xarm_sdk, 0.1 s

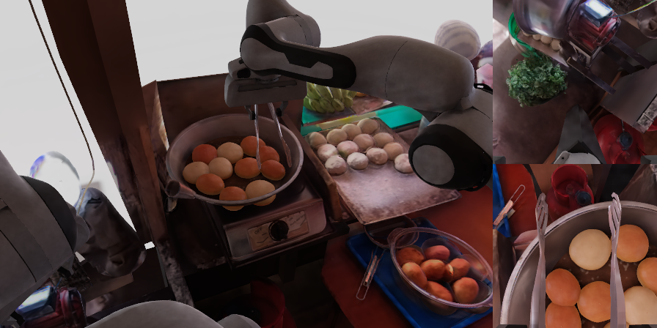R 608 57 355, -14 0 -99, 0 100 0, 57. L 154 512 408, 0 -1 -100, 75 -66 0, 78. Camera -242 279 983, 72 -15 -67, -20 -98 0
right.set_servo_cartesian([608.3, 56.7, 354.9, -179.8, -8.2, 179.8])
right.set_gripper_position(621)
left.set_servo_cartesian([154.1, 512.0, 407.6, 179.8, 0.2, 48.8])
left.set_gripper_position(850)

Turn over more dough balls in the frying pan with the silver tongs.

right.set_servo_cartesian([609.8, 57.7, 353.7, -179.8, -8.3, 179.8])
right.set_gripper_position(611)
